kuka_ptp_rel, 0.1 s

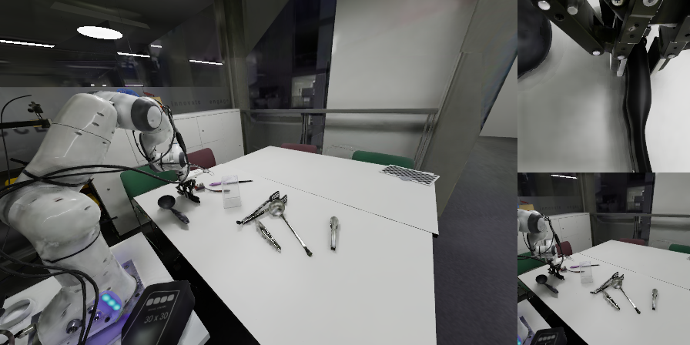R joints 21 39 21 -109 -22 144 -40, 462 409 29, -1 -1 -100, 99 11 -1, 26. Camera 107 -589 586, 65 64 -41, 68 -73 -6

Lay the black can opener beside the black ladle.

PTP_REL {A1 -0.07, A2 0.19, A3 0.05, A4 0.13, A5 0.18, A6 -0.10, A7 -0.23}
GRIP(34.5)
